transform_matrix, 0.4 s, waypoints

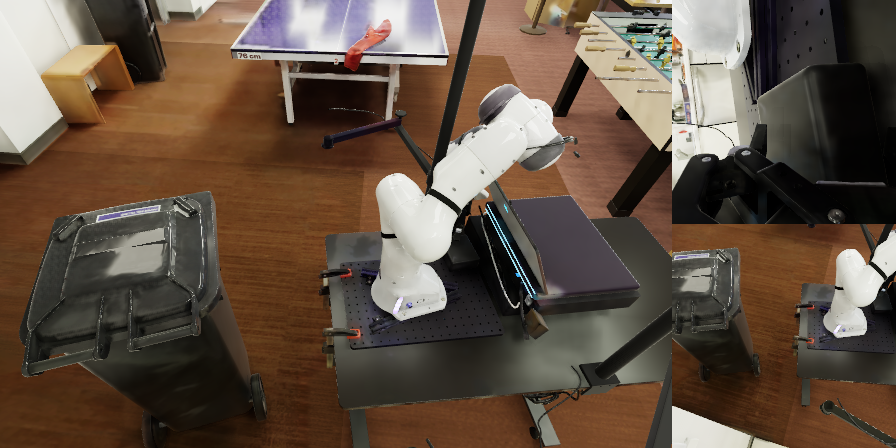R 177 -243 47, -84 33 -44, 41 -16 -90, 86. Camera -615 241 1030, 68 -7 -73, -10 -100 0
matrix: 0.361 0.415 -0.835 0.177 0.933 -0.157 0.325 -0.243 0.004 -0.896 -0.444 0.047; gripper: 0.086

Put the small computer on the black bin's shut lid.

matrix: 0.352 0.425 -0.834 0.178 0.936 -0.155 0.316 -0.243 0.004 -0.892 -0.452 0.042; gripper: 0.063
